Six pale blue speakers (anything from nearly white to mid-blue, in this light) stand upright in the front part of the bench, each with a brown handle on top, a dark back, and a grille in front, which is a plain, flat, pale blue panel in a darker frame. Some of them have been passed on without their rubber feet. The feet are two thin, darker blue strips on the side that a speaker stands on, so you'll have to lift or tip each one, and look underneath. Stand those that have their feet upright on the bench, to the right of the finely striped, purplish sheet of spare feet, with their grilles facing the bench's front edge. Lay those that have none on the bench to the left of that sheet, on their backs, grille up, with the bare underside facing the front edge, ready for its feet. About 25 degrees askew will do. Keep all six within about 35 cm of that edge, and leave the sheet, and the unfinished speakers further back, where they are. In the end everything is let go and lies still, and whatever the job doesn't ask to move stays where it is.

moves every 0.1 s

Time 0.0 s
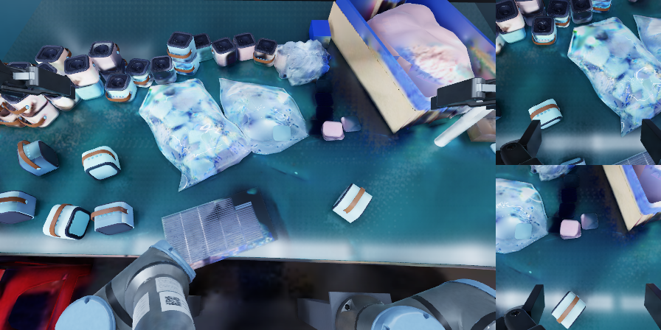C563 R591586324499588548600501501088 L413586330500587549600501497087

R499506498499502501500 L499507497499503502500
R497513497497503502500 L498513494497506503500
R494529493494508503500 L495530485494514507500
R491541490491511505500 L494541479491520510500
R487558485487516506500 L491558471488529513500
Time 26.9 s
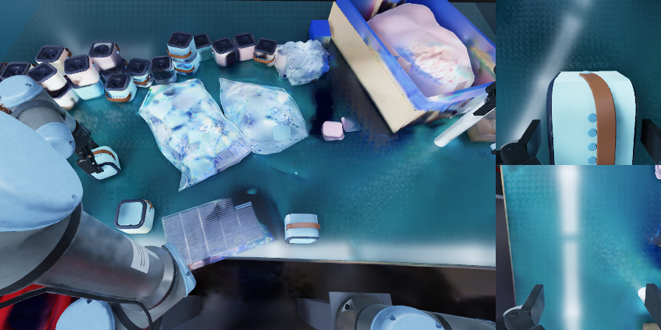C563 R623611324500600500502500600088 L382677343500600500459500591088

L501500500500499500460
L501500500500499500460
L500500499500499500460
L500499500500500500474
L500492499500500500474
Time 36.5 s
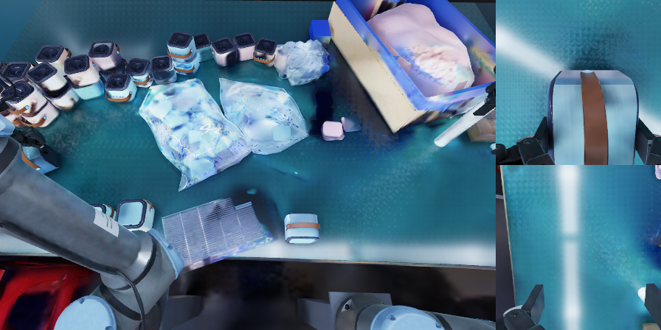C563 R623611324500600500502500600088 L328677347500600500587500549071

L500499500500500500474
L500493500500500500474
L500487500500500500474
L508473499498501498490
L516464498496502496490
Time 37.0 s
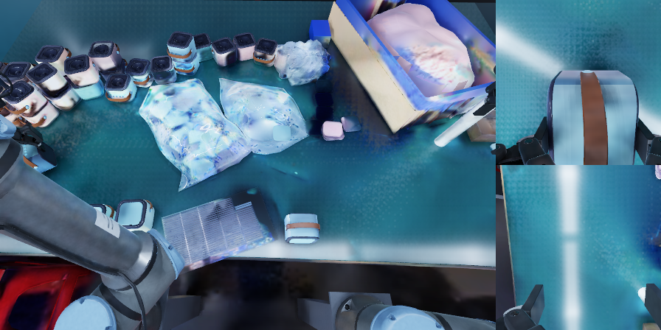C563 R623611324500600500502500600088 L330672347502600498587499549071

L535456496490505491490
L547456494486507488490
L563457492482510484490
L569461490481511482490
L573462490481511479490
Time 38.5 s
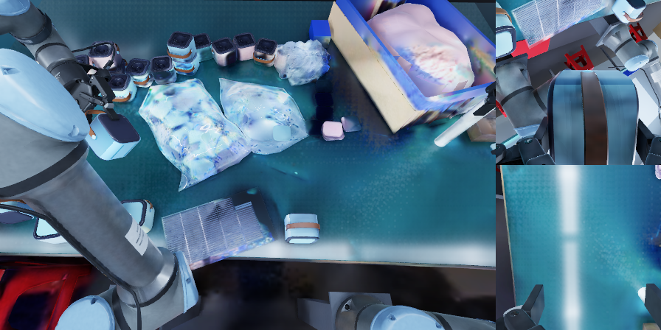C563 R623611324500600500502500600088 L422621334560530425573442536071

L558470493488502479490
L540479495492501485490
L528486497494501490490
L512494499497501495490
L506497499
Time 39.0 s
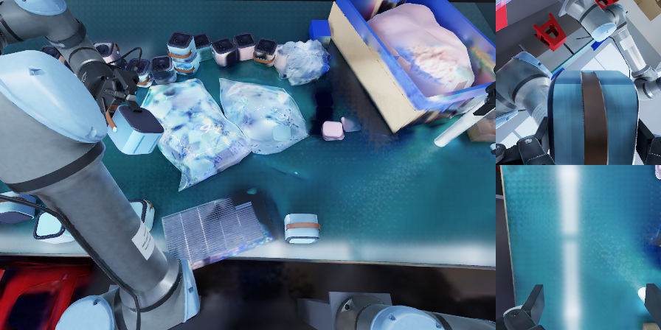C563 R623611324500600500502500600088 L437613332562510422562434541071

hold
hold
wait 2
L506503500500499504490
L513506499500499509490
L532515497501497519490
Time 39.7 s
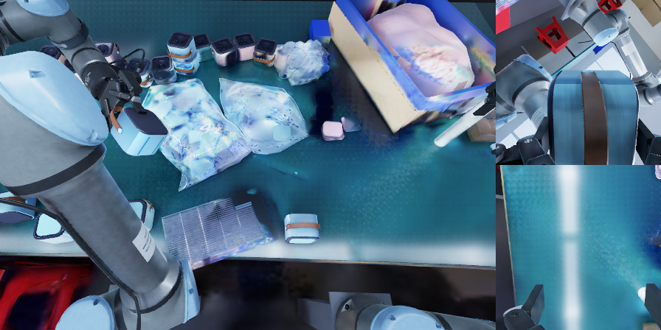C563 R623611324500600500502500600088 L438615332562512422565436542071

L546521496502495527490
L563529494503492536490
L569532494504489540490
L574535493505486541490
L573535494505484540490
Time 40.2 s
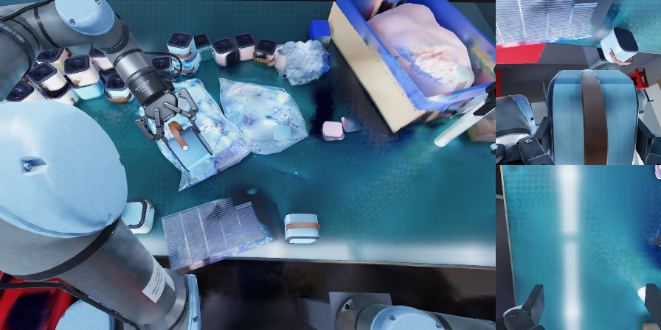C563 R623611324500600500502500600088 L468629329554552434583479551071

L573534494506481538490
L574534494507479538490
L573534494509476536490
L573534495510474534490
L572534495512472531490
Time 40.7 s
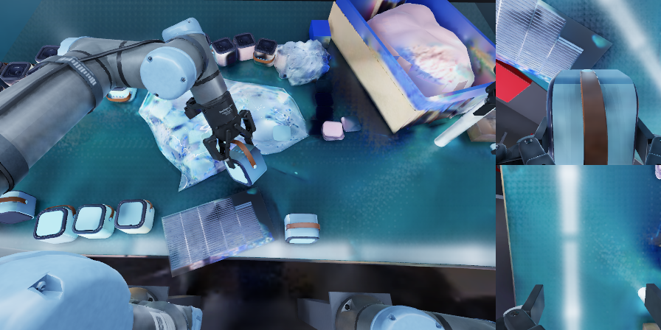C563 R623611324500600500502500600088 L501645326533585459561514578071

L573533495514471530490
L572534494516470528490
L572534494517469526490
L563538495516472520490
L554540497514476516490
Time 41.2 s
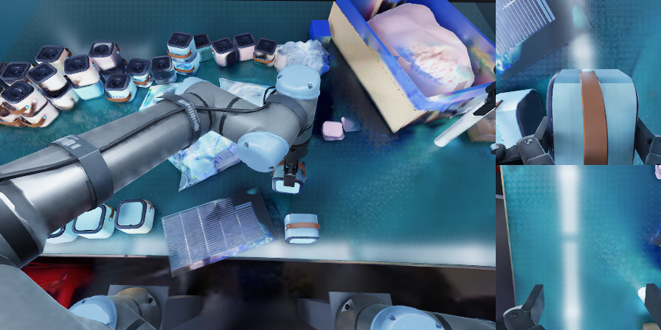C563 R623611324500600500502500600088 L532661324507599492514507599071

L534541499509485510490
L522539499506490507490
L508530500503496502490
L504525499
L500514500
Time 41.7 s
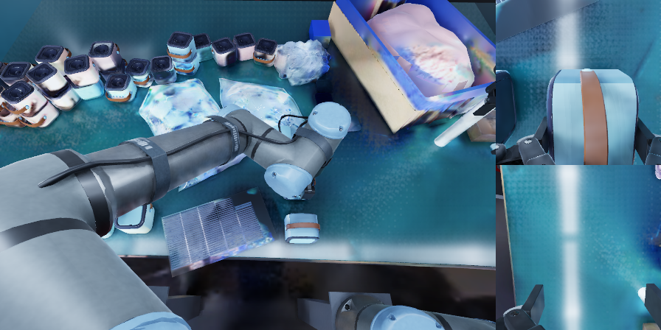C563 R623611324500600500502500600088 L540675323500600500502500600071

L500509500
L500503500
L500502500
hold
hold
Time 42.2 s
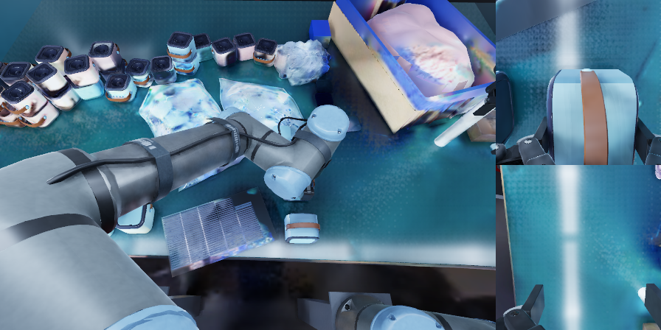C563 R623611324500600500502500600088 L539677323500600500502500600071

L500501500499500500517
L500501500500500500517
L500494501500500500517
L500487501500500500511
L498472500500501500500
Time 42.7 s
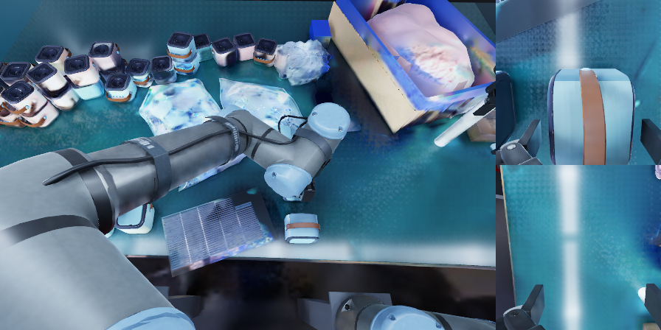C563 R623611324500600500502500600088 L539675323500600500502500600087

L495461500500502500500
L481457499500508500500
L468461498500513500500
L447474495500521500500
L434485493500525500500
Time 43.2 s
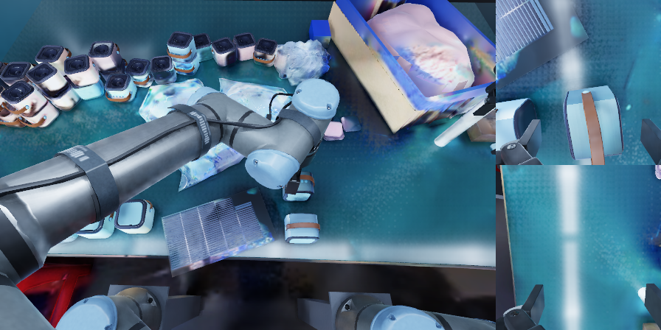C563 R623611324500600500502500600088 L526660322500600500521500598087

L423494493500529500500
L421495493500530500500
L421496493500530500500
L420496492500530500500
L420497492500530500500
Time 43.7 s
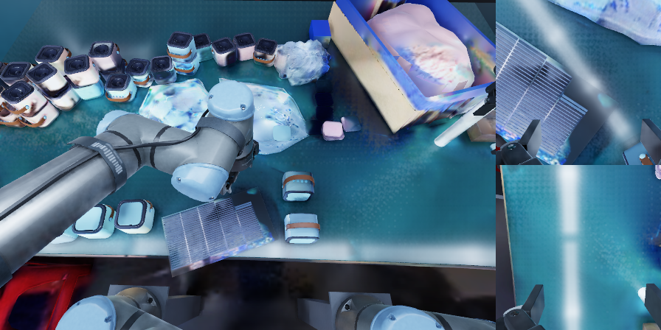C563 R623611324500600500502500600088 L494658319500600499559501581087

L420497492500531500500
L421497493500531500500
L420498492500530500500
L420498492500530500500
L420498492500530500500
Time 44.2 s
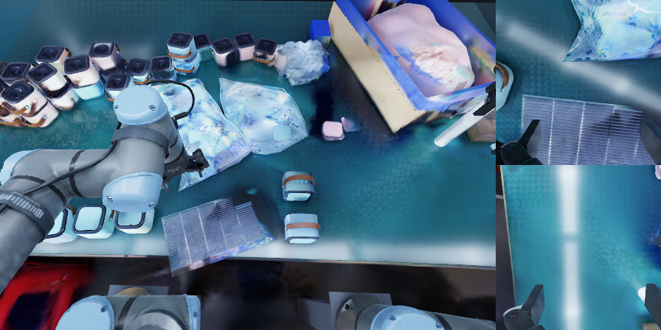C563 R623611324500600500502500600088 L458657316500600500590501544087

L420497492500531500500
L420497492500531500500
L421498492500530500500
L421498492500530500500
L421498491500530499500
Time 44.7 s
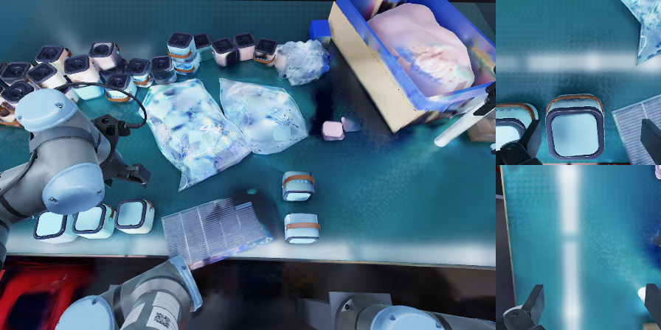C563 R623611324500600500502500600088 L418656313499600500600501492087

L421497491500531499500
L421497492500531500500
L420498493500531500500
L420498493500530500500
L420498493500530500500
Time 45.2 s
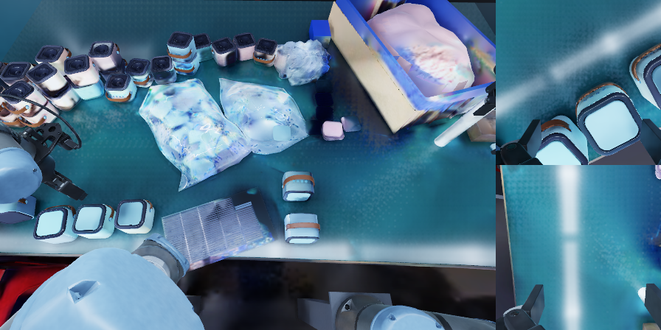C563 R623611324500600500502500600088 L382655310500600500585500447087

L420497493500530500500
L420497493500531500500
L420497493500530500500
L420498492500530500500
L423500493500529500500
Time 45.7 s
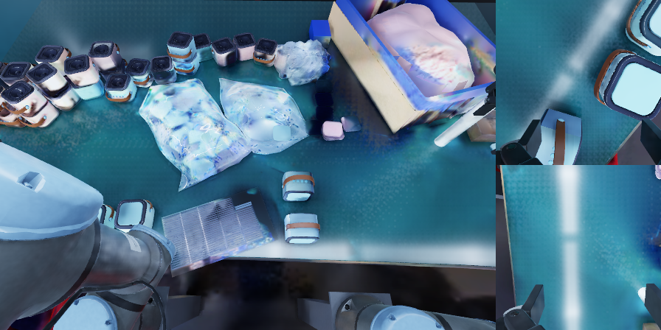C563 R623611324500600500502500600088 L346654307500600500550500414087

L427503493500528500500
L443508495500522500500
L455512496500517500500
L476514498500509500500
L487513498500505500500
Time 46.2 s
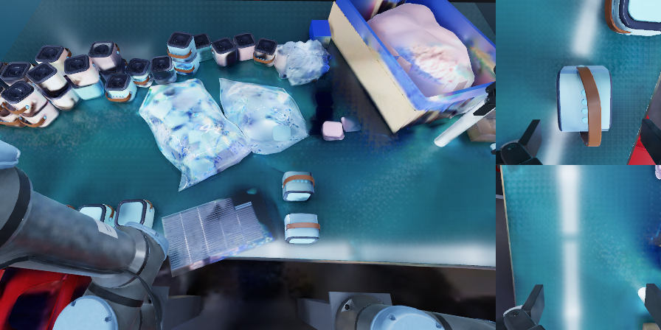C563 R623611324500600500502500600088 L325658305500600500524500403087

L498507499
L499503499
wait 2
L500503501
L500506501500499500500
L499514502
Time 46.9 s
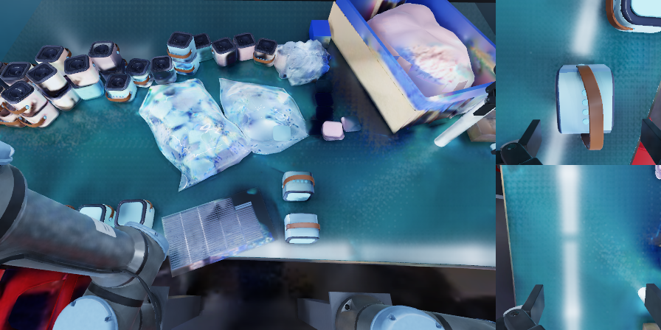C563 R623611324500600500502500600088 L324661305500600500524500403087

L499521502
L499528503500499500500
L500531502
L500528502
L501524501
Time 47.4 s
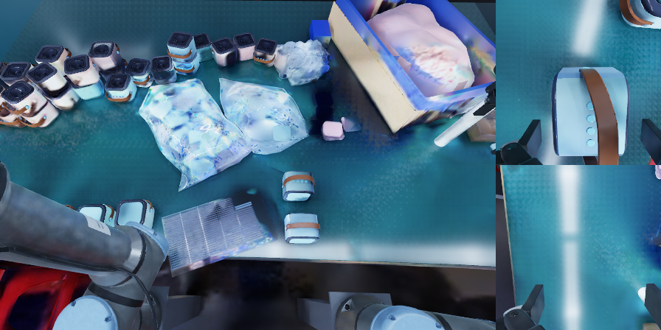C563 R623611324500600500502500600088 L323672306500600500525500403087

L501515501
L501510500
L500503500
hold
hold
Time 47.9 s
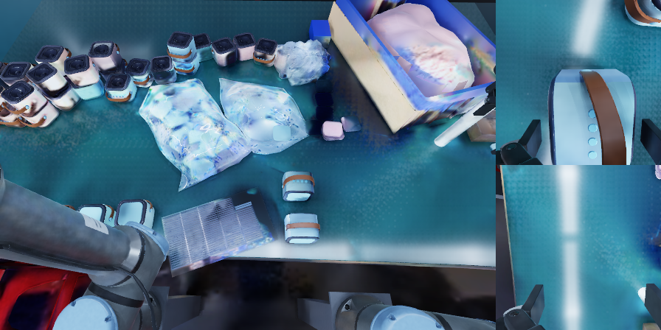C563 R623611324500600500502500600088 L323676306500600500525500403087

hold
L500500500500500500460
L500500500500500500460
L500500500500500500460
L501500500500500500474
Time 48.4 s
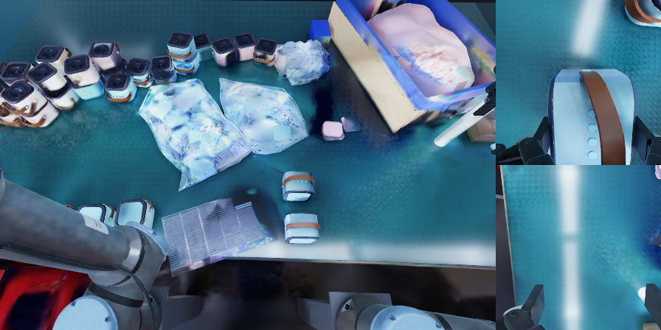C563 R623611324500600500502500600088 L323676306500600500525500403071

L501493500500500500474
L500487500500500500474
L500469501
L499456501
L505443502499500499490
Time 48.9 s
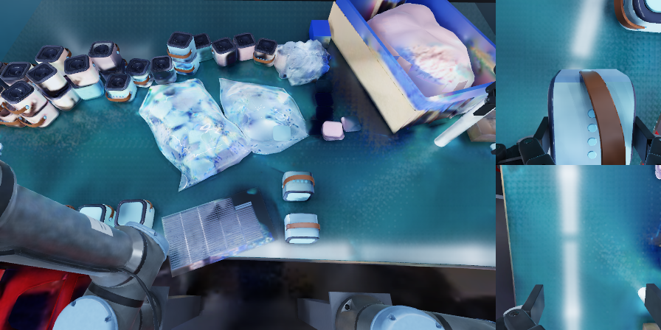C563 R623611324500600500502500600088 L324665306501600500525500403071

L512440504497500497490
L530446508491500493490
L544454511487500490490
L563466516481500486490
L571470518479500484490
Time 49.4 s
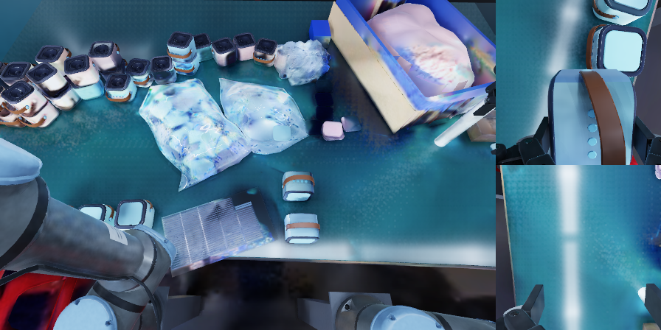C563 R623611324500600500502500600088 L342645310516597481523478405071

L578474520477500482490
L577474519478500482490
L577474519478501482490
L577475520478501482490
L578475520477500481490
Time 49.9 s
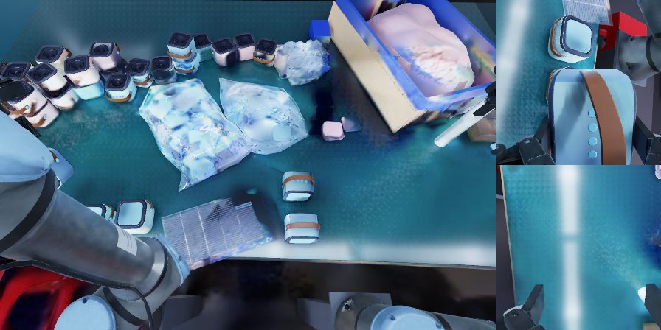C563 R623611324500600500502500600088 L378633318541576449511441420071

L578474520477500481490
L578474520477500481490
L577474520478501482490
L577474520478500482490
L577474520478500482490
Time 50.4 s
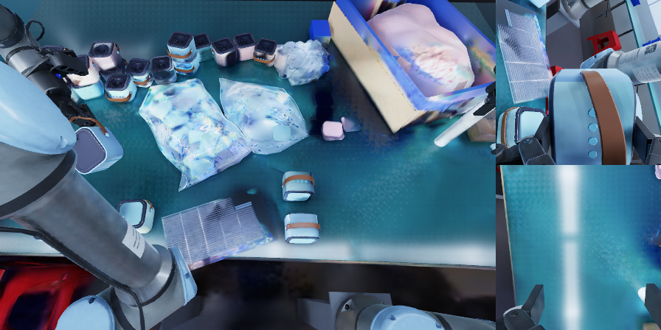C563 R623611324500600500502500600088 L413621327558539428489417446071

L570476519479500483490
L563479517481500485490
L544485512487500489490
L531490508491500493490
L513495504497500497490
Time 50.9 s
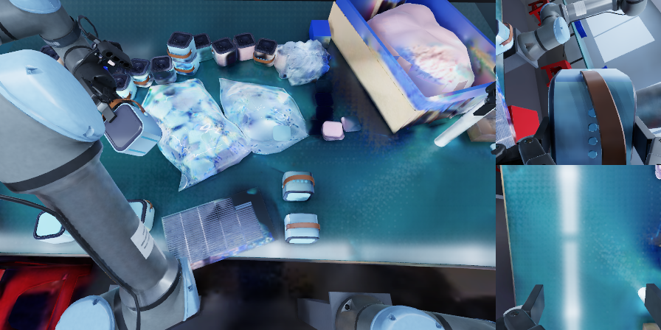C563 R623611324500600500502500600088 L434614332562511423474410466071

L506498502
hold
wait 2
L507501498499500505490
L515502495498499510490
L535505488495496523490
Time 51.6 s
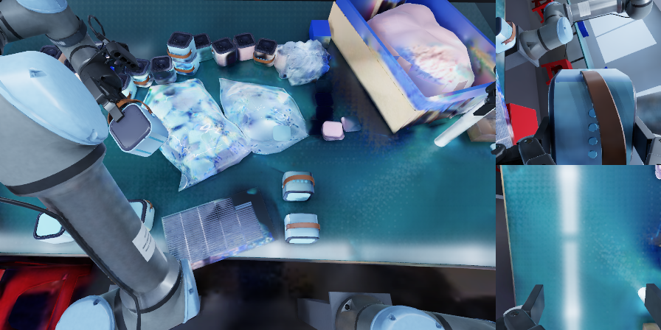C563 R623611324500600500502500600088 L439614332562514423481407468071

L549508484493493532490
L567511478491489543490
L574512476490486548490
L579513474490482550490
L579513475491479549490
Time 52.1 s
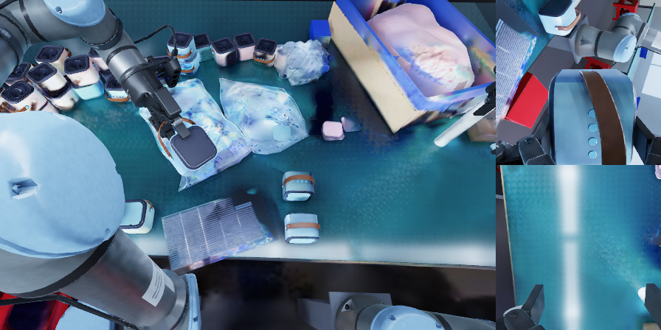C563 R623611324500600500502500600088 L469619322557546431550415485071

L578513474492475547490
L576512475494473545490
L550508483496481529490
L549508484498480526490
L530506490499487515490
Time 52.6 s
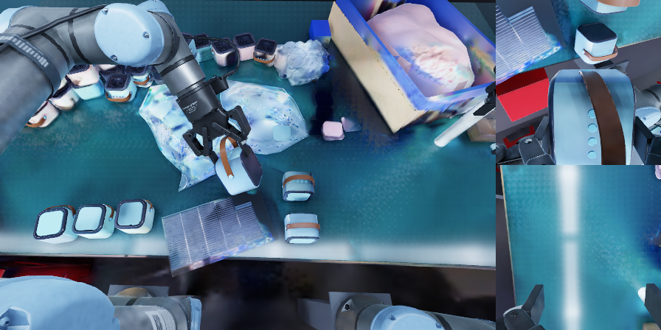C563 R623611324500600500502500600088 L496624313546570445588454514071

L547508483499479524490
L530505491499486516490
L547507484499478524490
L531505490500484515490
L547508484501477522490
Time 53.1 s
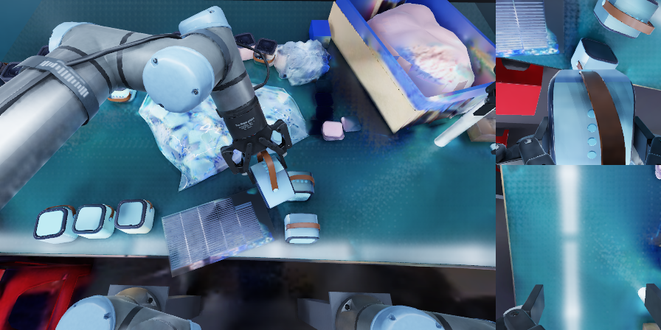C563 R623611324500600500502500600088 L514627308536582456589482541071

L531506490501484515490
L547508484502475521490
L531505491502482513490
L548508484503474519490
L531506490502483513490
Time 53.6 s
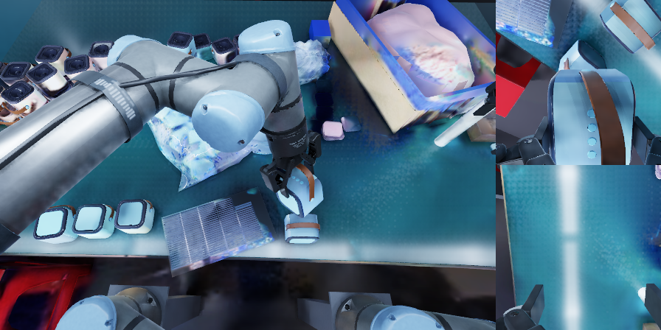C563 R623611324500600500502500600088 L531630302525592470573502568071

L548508484505473517490
L530505491504481510490
L550508484506471516490
L530506491504482510490
L549510484507472514490
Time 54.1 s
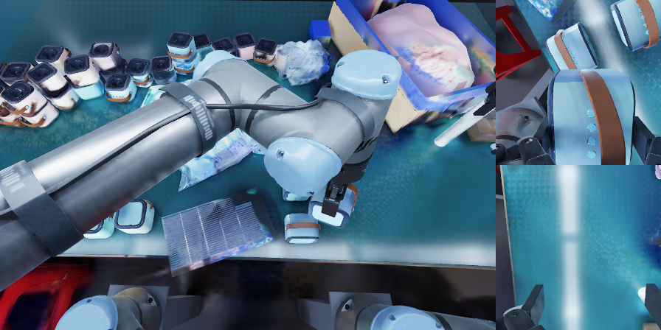C563 R623611324500600500502500600088 L549633296514598484542509590071

L550514484509468514490
L558525482511465515490
L544534487509473511490
L523546493505486506490
L512552496502493503490
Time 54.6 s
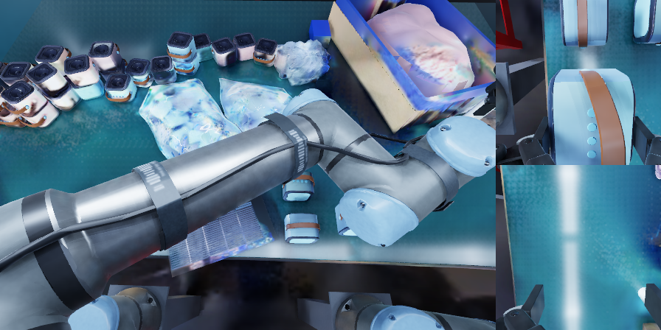C563 R623611324500600500502500600088 L567647290500600499503501600071

L501557499
L501558499
L500554499
L500549499
L500536499
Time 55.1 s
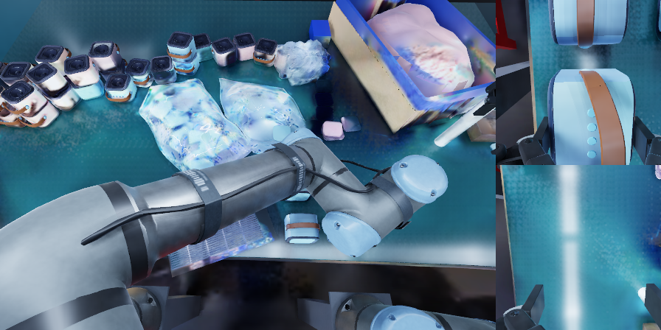C563 R623611324500600500502500600088 L567670290500600500503500600071

L500528499
L500516499
L499510499
L500504499
L500503499
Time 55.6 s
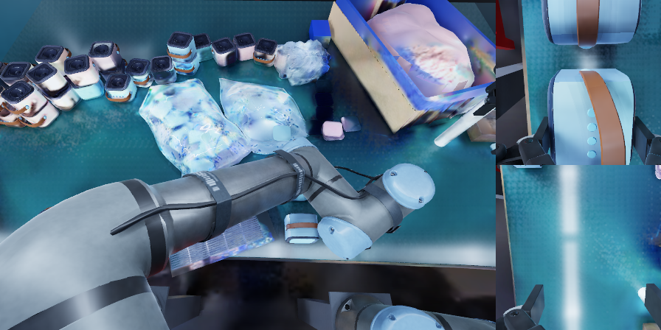C563 R623611324500600500502500600088 L567676290500600500503500600071

hold
hold
hold
L500501500500500500517
L499501500500500500517
L499495500500500500517
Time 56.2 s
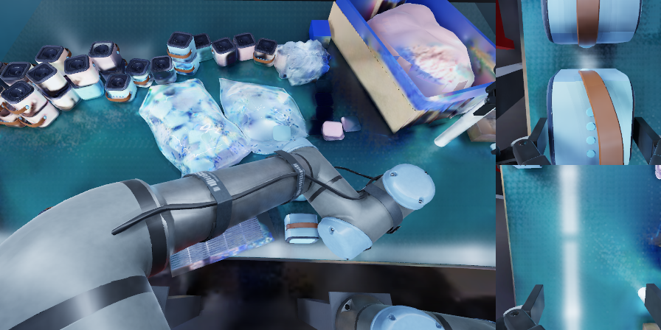C563 R623611324500600500502500600088 L568676290500600500503500600077

L499489499500500500511
L498472500
L497460501
L487448501
L478445501
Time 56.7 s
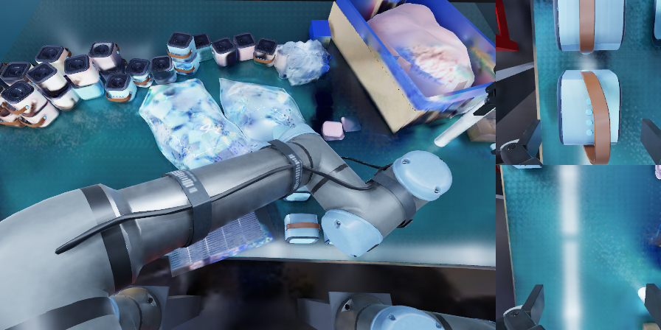C563 R623611324500600500502500600088 L565662290500600499503501600087

L469450501
L466459501
L472472501
L480481501
L491491500
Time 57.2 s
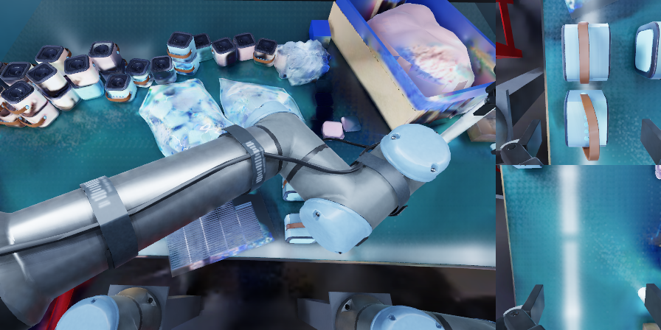C563 R623611324500600500502500600088 L553647290500600500503500600087

L495496500
hold
hold
hold
hold
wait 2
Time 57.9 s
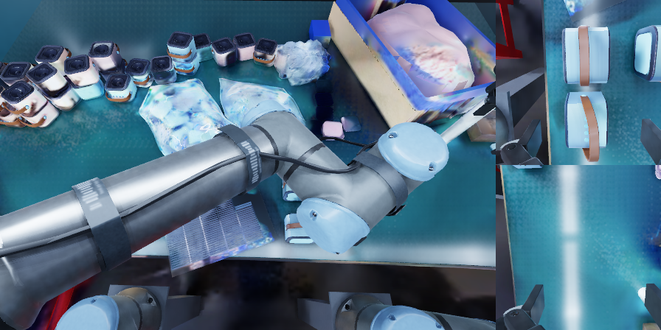C563 R623611324500600500502500600088 L552647290500600500503500600087

hold
hold
hold
hold
hold
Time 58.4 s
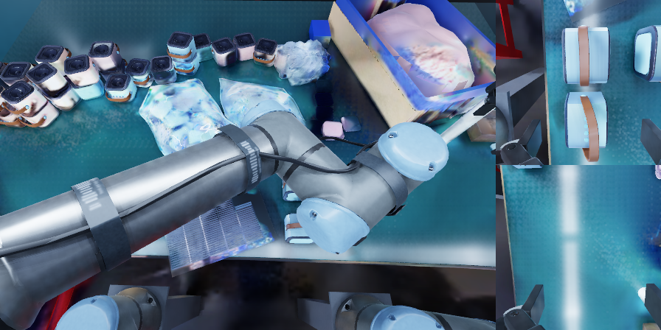C563 R623611324500600500502500600088 L552647290500600500503500600087

hold
hold
hold
hold
hold
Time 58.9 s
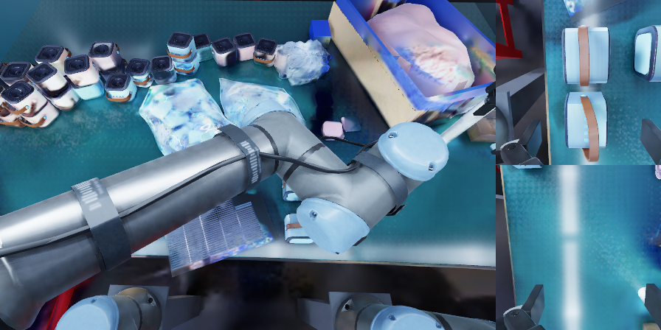C563 R623611324500600500502500600088 L552647290500600500503500600087

done
